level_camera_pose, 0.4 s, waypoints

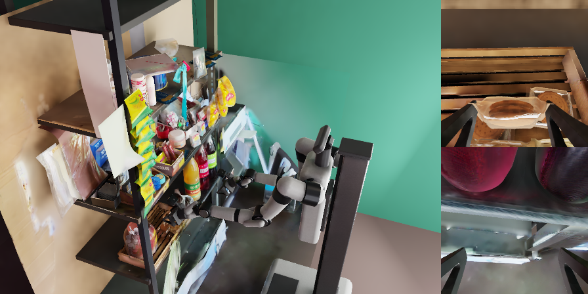R 4 1583 1901, -66 65 37, 33 -19 92, 89. L -269 1500 1572, -80 48 37, 42 -1 91, 65. Base. Camera 1197, 0 56 83, 100 0 0
R501896725434565537533481592089 L433875643420548537542499591065 B500500500

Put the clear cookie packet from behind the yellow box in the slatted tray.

R501896725434565537533481592090 L431876644420547538542499591062
